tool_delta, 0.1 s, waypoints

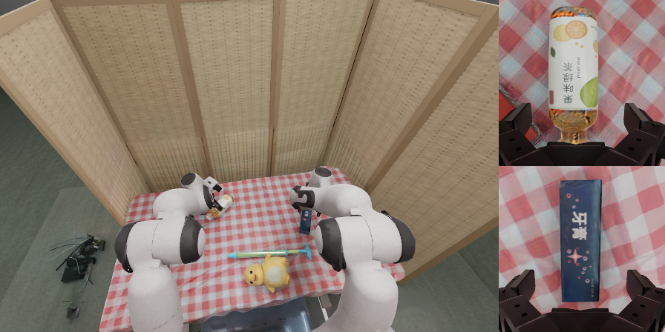R 298 1025 628, 0 100 0, 97 1 -26, 85. L -201 1032 689, 20 95 23, 76 0 -65, 85. Camera 1131, -1 72 69, 100 1 0

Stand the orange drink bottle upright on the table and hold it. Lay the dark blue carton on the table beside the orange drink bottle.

R513501544500499499500 L515493545501500500500
